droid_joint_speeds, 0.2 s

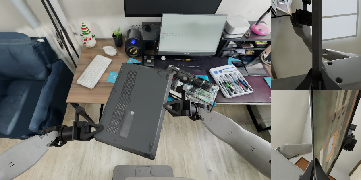R joints -5 -46 40 102 -94 -39 62, 380 -61 275, -5 88 46, 27 46 -85, 3. L joints -30 68 -14 -114 103 39 52, 297 198 243, 12 -98 13, -10 12 99, 10. Torso joints -224. Camera 161 61 776, 51 0 -86, 0 -100 0

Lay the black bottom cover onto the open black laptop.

[-0.15, -0.09, 0.26, 0.00, -0.35, 0.07, -0.12, 1.00, 0.01, 0.32, -0.08, -0.05, 0.38, -0.02, -0.08, 1.00, 0.000]
